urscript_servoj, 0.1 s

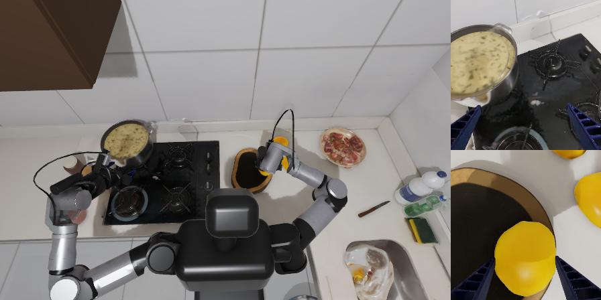R joints -68 -67 41 -117 -71 97 -17, 415 -225 84, 37 -6 -93, -19 -98 -1, 71. L joints 56 77 86 -114 122 62 111, 346 423 282, 75 -29 -59, -37 -93 -2, 103. Camera -128 -6 1214, 50 -1 -86, -3 -100 -1
servoj([-1.1793, -1.1634, 0.7196, -2.0427, -1.2407, 1.6870, -0.3018]) # right
rq_move(80) # right
servoj([0.9806, 1.3442, 1.4972, -1.9877, 2.1224, 1.0816, 1.9444]) # left
rq_move(0) # left

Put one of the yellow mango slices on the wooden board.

servoj([-1.1851, -1.1516, 0.8007, -2.0487, -1.2052, 1.6344, -0.2770]) # right
rq_move(83) # right
